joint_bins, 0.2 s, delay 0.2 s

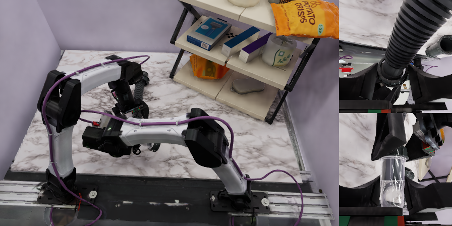R joints 79 119 99 -66 51 17, 191 46 125, 76 -10 -64, 54 -45 71, 50. L joints -29 114 92 -79 23 -57, 233 72 106, -35 -25 -90, 52 -86 3, 67. Camera -261 -67 871, 59 2 -81, 4 -100 0

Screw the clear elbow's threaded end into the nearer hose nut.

122 118 119 140 115 133 25 128 128 128 128 128 128 76
